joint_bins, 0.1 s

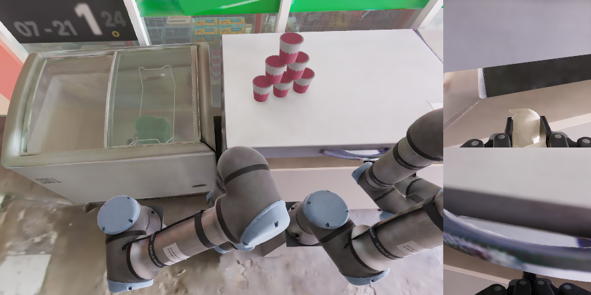R joints -151 -109 -152 8 137 -68, 223 -579 42, 74 18 -65, 23 -97 0, 1. L joints -165 -149 -131 61 143 -33, 207 -143 -19, 90 -24 -38, -26 -97 0, 30. Camera -180 -9 938, 48 1 -88, -2 -100 -2

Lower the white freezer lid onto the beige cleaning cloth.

128 128 128 128 128 128 0 131 128 129 130 125 131 0
